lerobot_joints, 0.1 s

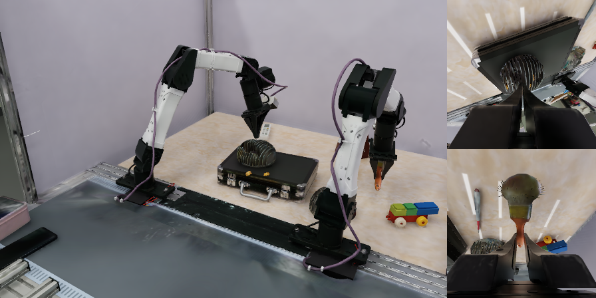R joints -9 102 73 -45 -2 -19, 349 -364 76, 27 -1 -96, 15 -99 5, 18. L joints -31 116 104 -67 17 -27, 316 48 143, 2 -34 -94, -10 -93 34, 0. Camera -836 -459 670, 79 44 -42, 49 -87 0
{"right_j1.pos": -9.1, "right_j2.pos": 102.2, "right_j3.pos": 72.6, "right_j4.pos": -44.9, "right_j5.pos": -1.6, "right_j6.pos": -18.7, "right_grip.pos": 19, "left_j1.pos": -31.0, "left_j2.pos": 115.9, "left_j3.pos": 103.9, "left_j4.pos": -66.9, "left_j5.pos": 16.9, "left_j6.pos": -26.7, "left_grip.pos": 0}

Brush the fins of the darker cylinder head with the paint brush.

{"right_j1.pos": -11.6, "right_j2.pos": 104.8, "right_j3.pos": 68.7, "right_j4.pos": -38.8, "right_j5.pos": -2.8, "right_j6.pos": -16.2, "right_grip.pos": 0, "left_j1.pos": -34.4, "left_j2.pos": 112.6, "left_j3.pos": 104.3, "left_j4.pos": -70.2, "left_j5.pos": 15.0, "left_j6.pos": -36.5, "left_grip.pos": 0}
